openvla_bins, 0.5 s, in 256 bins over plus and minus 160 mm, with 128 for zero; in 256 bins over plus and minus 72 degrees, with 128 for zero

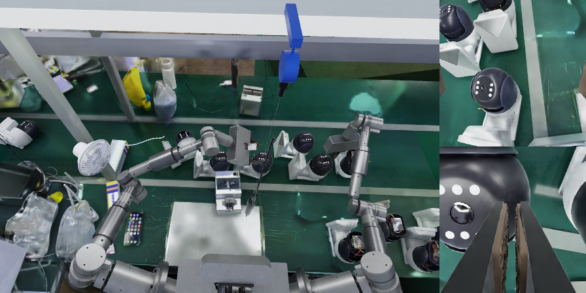R 584 49 1387, -1 55 84, 99 -13 9, 4. L 164 31 1174, 71 28 65, -9 95 -30, 78. Camera 1376, 1 -55 -83

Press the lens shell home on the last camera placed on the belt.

123 123 114 128 128 128 204 128 128 128 128 128 128 255
